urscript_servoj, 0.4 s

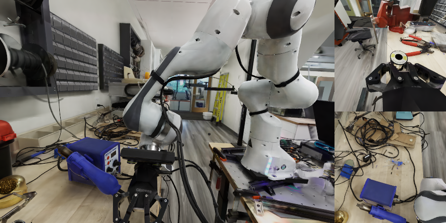R joints 49 37 -29 -125 106 114 27, 478 353 34, 2 85 -53, 100 -1 3, 39. Camera 417 566 361, 2 -98 -19, -100 -3 5
servoj([0.8545, 0.6543, -0.5042, -2.1760, 1.8571, 1.9934, 0.4625])
rq_move(142)

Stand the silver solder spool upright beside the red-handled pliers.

servoj([0.8332, 0.6695, -0.4917, -2.1722, 1.8833, 1.9657, 0.4678])
rq_move(255)
